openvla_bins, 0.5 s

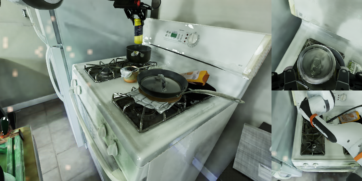R 18 -408 812, 23 51 83, 87 28 -41, 57. Camera 341, 4 -85 -53

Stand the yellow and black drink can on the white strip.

128 128 128 128 128 127 47
